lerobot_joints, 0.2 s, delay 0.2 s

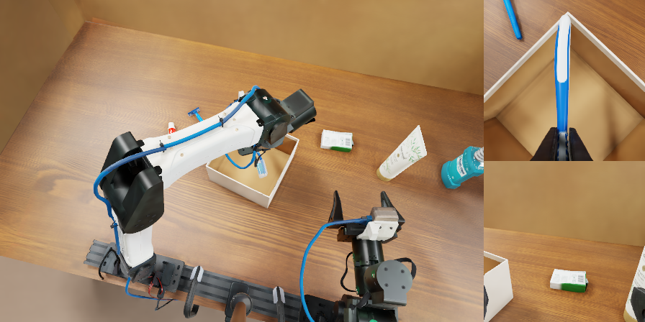R joints 6 2 1 0 -6 -3, 242 -207 195, 98 20 -2, 20 -98 5, 97. L joints -41 108 94 -69 -28 -69, 343 58 161, 38 27 -88, 52 -85 -3, 9. Camera -19 -14 832, 40 11 -91, 25 -97 0
{"right_j1.pos": 6.3, "right_j2.pos": 1.9, "right_j3.pos": 0.9, "right_j4.pos": 0.4, "right_j5.pos": -6.0, "right_j6.pos": -2.6, "right_grip.pos": 100, "left_j1.pos": -41.0, "left_j2.pos": 108.1, "left_j3.pos": 94.5, "left_j4.pos": -68.8, "left_j5.pos": -27.5, "left_j6.pos": -68.9, "left_grip.pos": 10}

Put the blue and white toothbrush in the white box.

{"right_j1.pos": 6.3, "right_j2.pos": 1.9, "right_j3.pos": 0.9, "right_j4.pos": 0.4, "right_j5.pos": -6.0, "right_j6.pos": -2.6, "right_grip.pos": 100, "left_j1.pos": -40.8, "left_j2.pos": 108.0, "left_j3.pos": 84.8, "left_j4.pos": -59.4, "left_j5.pos": -27.2, "left_j6.pos": -69.4, "left_grip.pos": 4}
